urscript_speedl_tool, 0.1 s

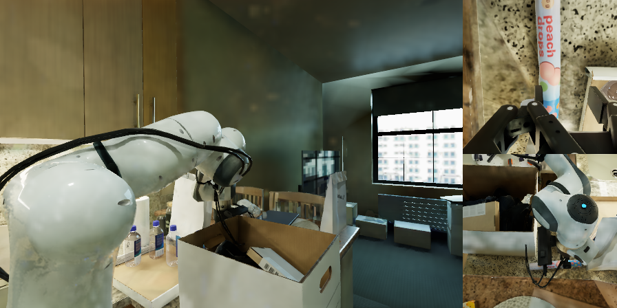R -50 415 1020, -1 100 1, -57 0 -82, 52. Camera 514, 0 0 100, 100 1 0

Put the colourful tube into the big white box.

speedl(in_tool([0.000, 0.000, 0.000, 0.00, 0.00, 0.00]), a=5)
rq_move(103)
